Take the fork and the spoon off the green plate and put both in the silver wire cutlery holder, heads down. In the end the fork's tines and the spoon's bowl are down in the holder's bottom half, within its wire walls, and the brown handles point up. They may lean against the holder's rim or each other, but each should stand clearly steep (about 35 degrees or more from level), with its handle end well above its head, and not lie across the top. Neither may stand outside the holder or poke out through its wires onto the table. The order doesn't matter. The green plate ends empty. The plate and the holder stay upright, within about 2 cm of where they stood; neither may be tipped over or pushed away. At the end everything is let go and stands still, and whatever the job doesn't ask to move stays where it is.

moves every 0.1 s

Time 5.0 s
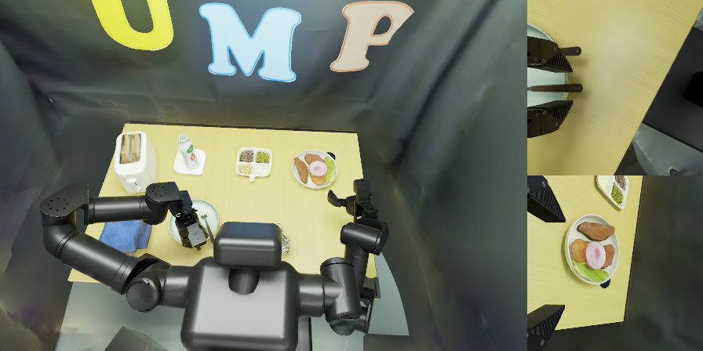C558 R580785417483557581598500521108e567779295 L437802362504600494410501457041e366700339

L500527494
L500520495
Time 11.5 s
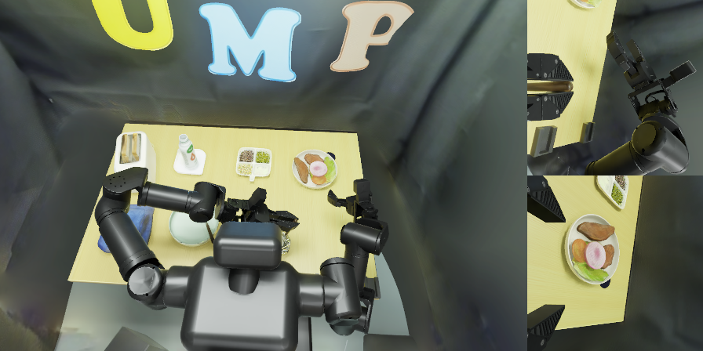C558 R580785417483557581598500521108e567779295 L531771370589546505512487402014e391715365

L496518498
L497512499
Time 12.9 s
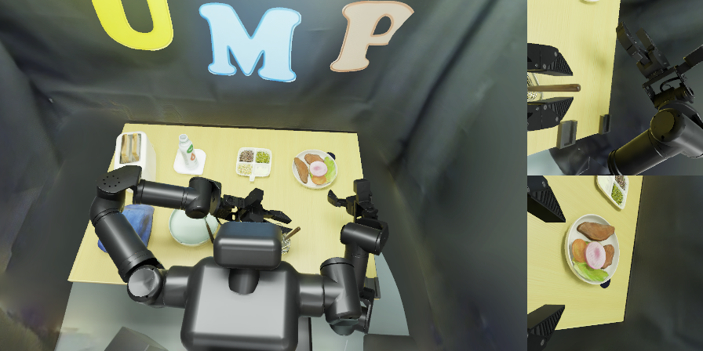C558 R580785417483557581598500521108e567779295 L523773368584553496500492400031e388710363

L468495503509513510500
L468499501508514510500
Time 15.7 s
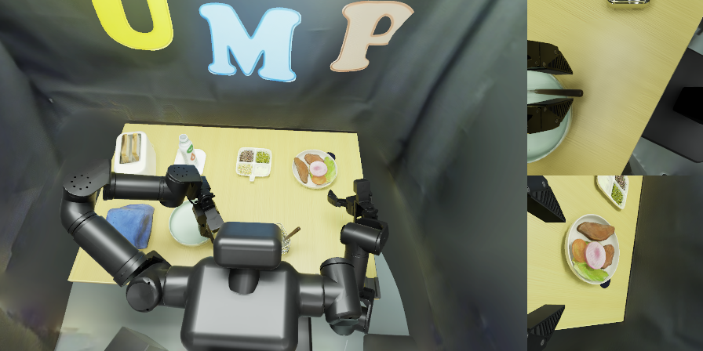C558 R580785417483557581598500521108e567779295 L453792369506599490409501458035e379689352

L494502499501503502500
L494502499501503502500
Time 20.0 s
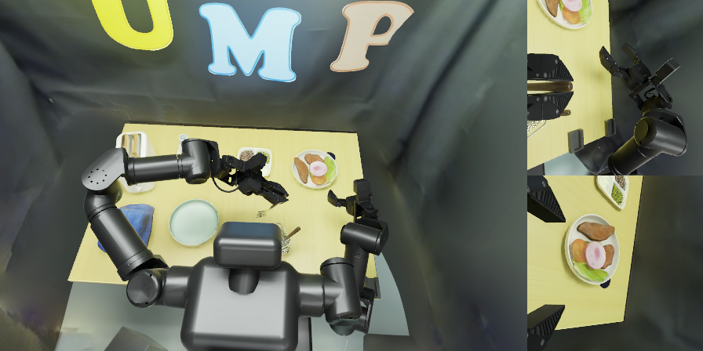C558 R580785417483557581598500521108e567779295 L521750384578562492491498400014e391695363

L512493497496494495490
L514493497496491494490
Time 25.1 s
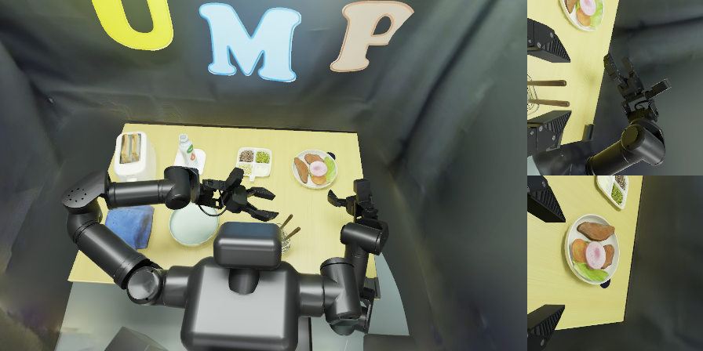C558 R580785417483557581598500521108e567779295 L513754378588547505513486402069e375707352

hold
hold
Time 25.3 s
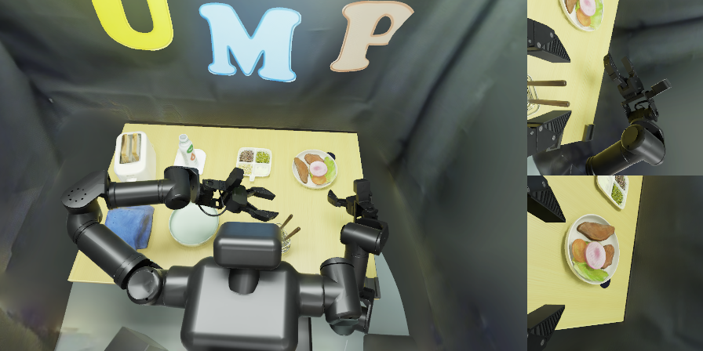C558 R580785417483557581598500521108e567779295 L513754378588547505513486402069e375707352

hold
hold
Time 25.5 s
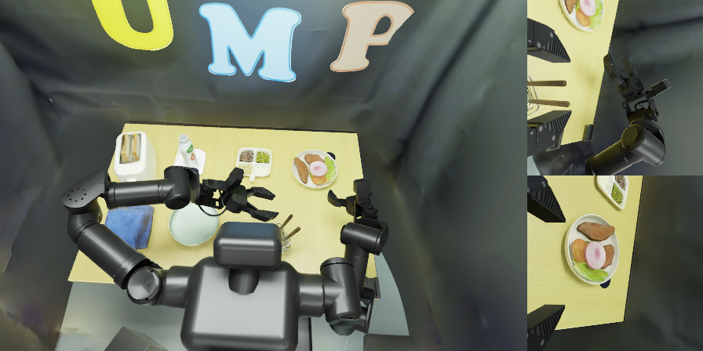C558 R580785417483557581598500521108e567779295 L513754378588547505513487402069e375707352

hold
hold
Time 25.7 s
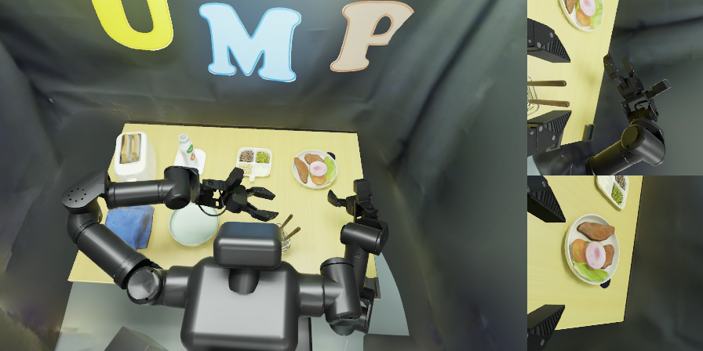C558 R580785417483557581598500521108e567779295 L513754378588547505513487402069e375707352

hold
hold
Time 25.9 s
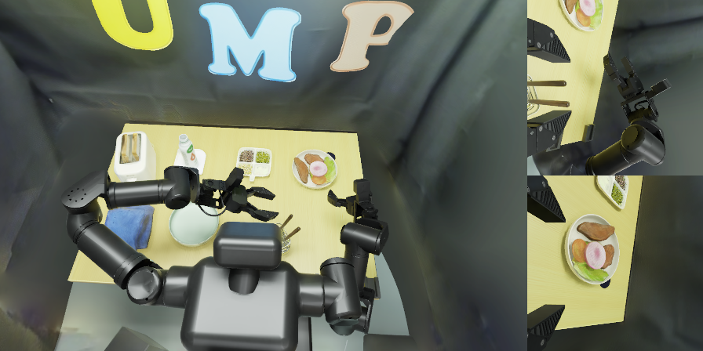C558 R580785417483557581598500521108e567779295 L513754378588547505513487402069e375707352

done
